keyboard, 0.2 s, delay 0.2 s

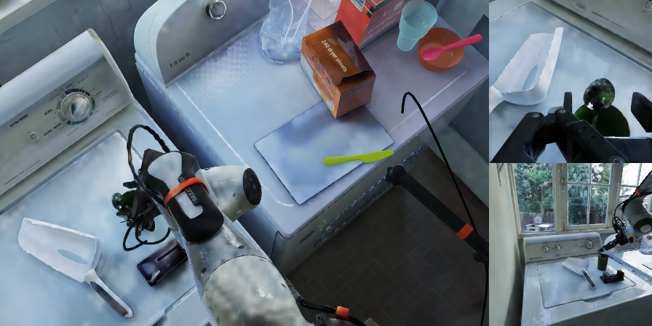R -256 1143 336, -79 60 10, 13 1 99, 59. Camera 1295, 0 94 34, 100 0 0

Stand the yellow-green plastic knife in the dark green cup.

> d28 r5 w4 q1 l4 x1
